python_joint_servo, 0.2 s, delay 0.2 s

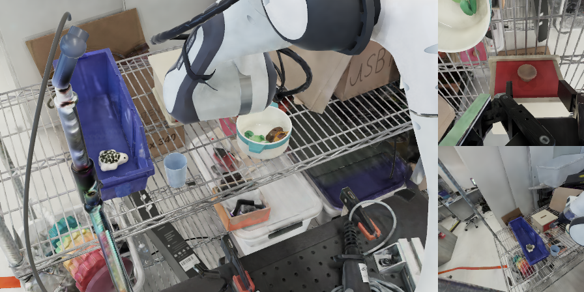R joints 13 37 -6 -119 18 185 -9, 693 58 117, 49 0 -87, 0 100 0, 60. Camera -109 351 856, 64 -26 -73, -38 -93 0
arm.servo_j([0.235, 0.652, -0.099, -2.075, 0.306, 3.230, -0.150])
arm.gripper.move(0.060)

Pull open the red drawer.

arm.servo_j([0.222, 0.694, -0.091, -2.034, 0.305, 3.235, -0.153])
